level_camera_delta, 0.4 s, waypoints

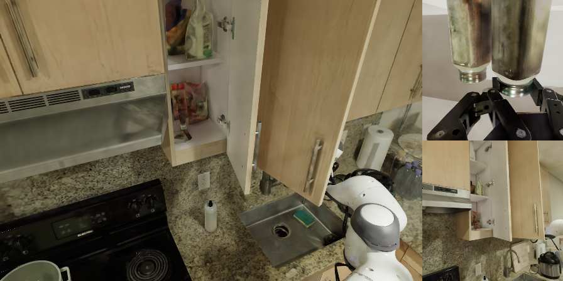R 302 566 1120, -16 -1 99, -99 0 -16, 45. Camera 1282, 0 55 84, 100 0 0

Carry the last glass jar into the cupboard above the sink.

R482500510500499500460
